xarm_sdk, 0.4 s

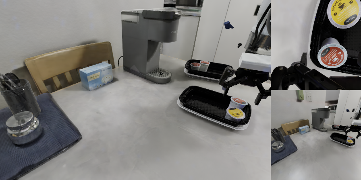R 398 -130 56, 0 0 -100, 97 25 0, 88. Camera 396 412 357, 55 -65 -53, -76 -65 0
arm.set_servo_cartesian([397.7, -130.2, 56.4, 179.7, -0.2, 104.2])
arm.set_gripper_position(850)

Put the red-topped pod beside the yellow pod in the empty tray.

arm.set_servo_cartesian([397.9, -130.3, 55.4, 179.7, -0.1, 104.3])
arm.set_gripper_position(811)
